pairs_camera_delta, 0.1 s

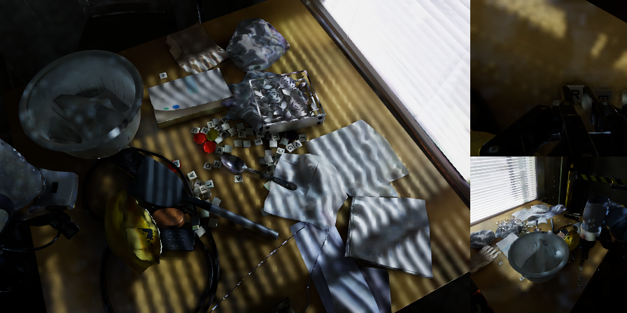R -362 153 780, 1 48 88, -78 -55 31, 18. Camera 768, -3 -46 -89

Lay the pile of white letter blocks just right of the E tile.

position x=+2 y=-5 z=-2 rotation rx=+1.5 ry=+1.3 rz=+0.4 grip=-17
